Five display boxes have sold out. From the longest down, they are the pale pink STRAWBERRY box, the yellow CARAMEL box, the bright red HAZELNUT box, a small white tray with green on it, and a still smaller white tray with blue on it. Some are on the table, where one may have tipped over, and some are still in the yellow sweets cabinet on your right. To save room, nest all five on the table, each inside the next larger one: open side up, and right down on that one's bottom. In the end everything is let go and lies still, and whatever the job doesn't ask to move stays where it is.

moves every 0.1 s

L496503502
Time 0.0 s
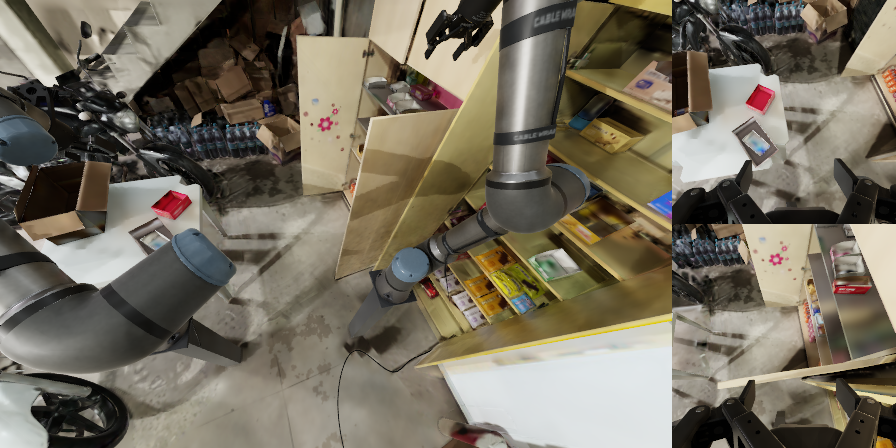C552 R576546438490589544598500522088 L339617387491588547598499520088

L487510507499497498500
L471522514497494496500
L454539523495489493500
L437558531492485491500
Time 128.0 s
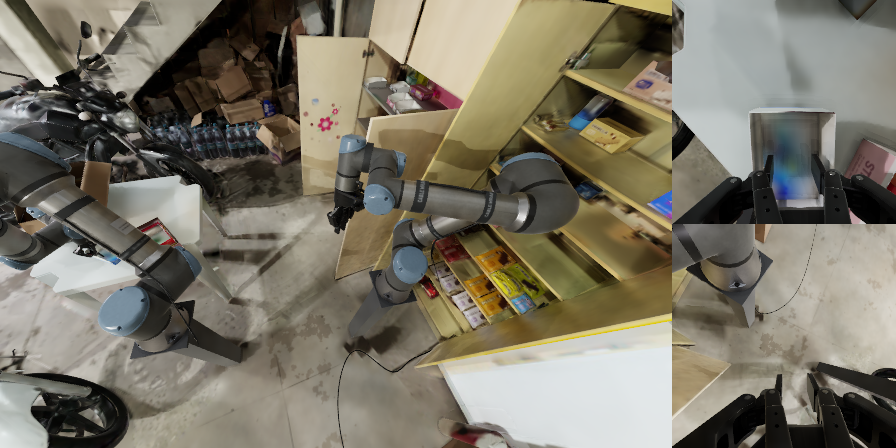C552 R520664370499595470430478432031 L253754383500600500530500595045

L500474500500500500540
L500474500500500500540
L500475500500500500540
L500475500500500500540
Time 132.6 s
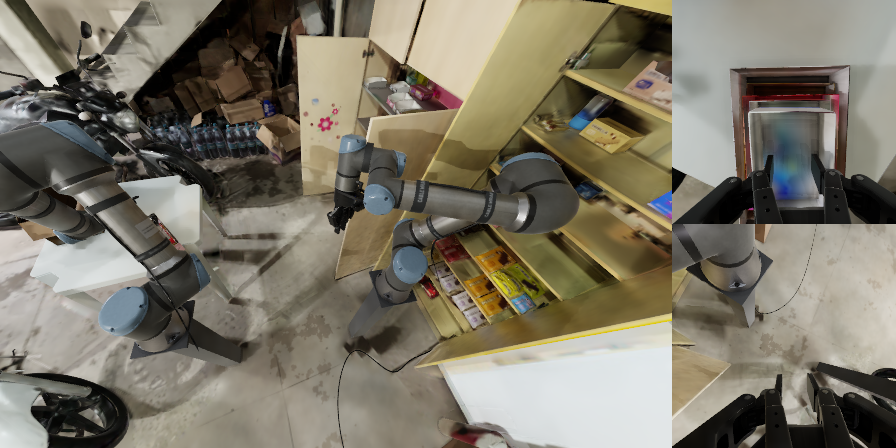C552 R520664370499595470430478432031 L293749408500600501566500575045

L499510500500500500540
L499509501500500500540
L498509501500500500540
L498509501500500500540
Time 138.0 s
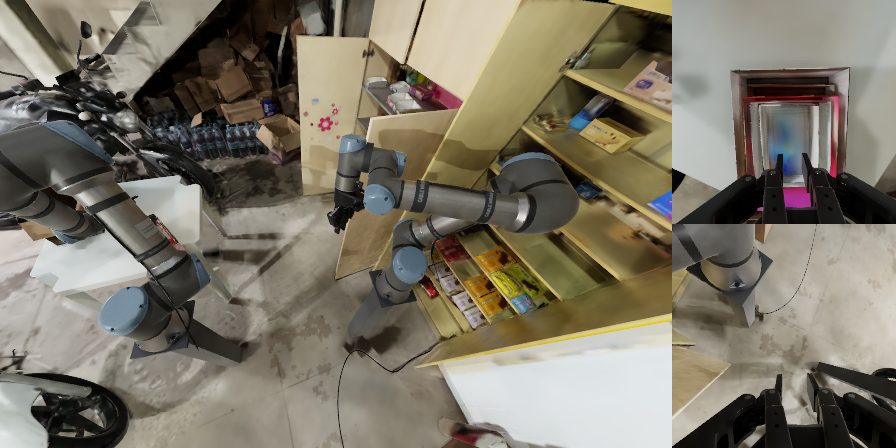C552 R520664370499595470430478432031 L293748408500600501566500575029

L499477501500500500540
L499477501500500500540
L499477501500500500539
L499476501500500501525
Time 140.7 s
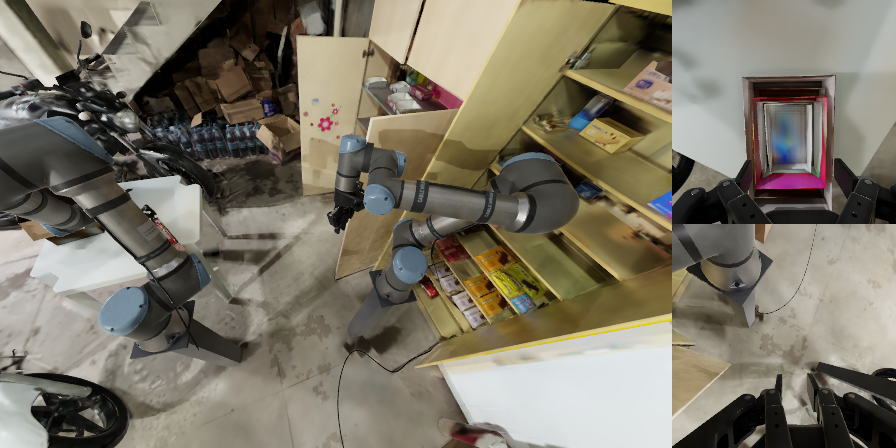C552 R520664370499595470430478432031 L292737408499600501566500575088

done
